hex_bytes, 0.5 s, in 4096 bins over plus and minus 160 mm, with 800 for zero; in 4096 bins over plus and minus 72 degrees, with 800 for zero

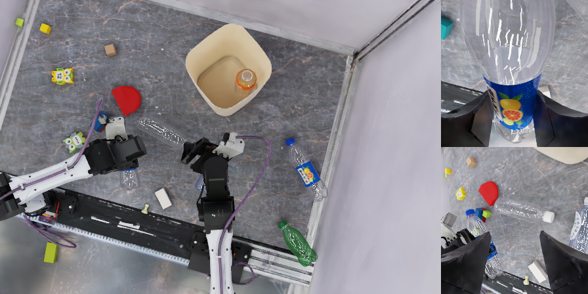R -65 1145 72, -20 60 78, 77 59 -26, 66. L -296 1271 36, -2 98 18, 99 0 16, 45. Camera 1382, 0 100 6, 100 0 0

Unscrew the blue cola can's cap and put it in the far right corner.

7817267DD8086F093A3B492C85075A7628CCA14FFF
